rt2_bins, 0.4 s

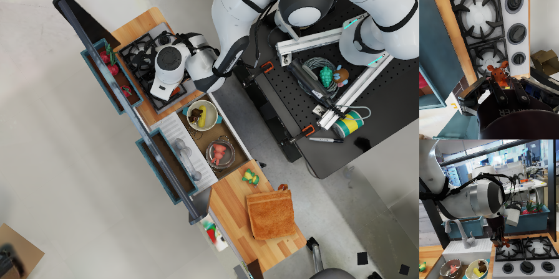R 614 -256 91, 10 0 -99, -97 22 -10, 36. Camera 627 10 1473, -2 -1 -100, -84 55 1

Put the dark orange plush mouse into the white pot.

0 118 165 125 130 137 102 255
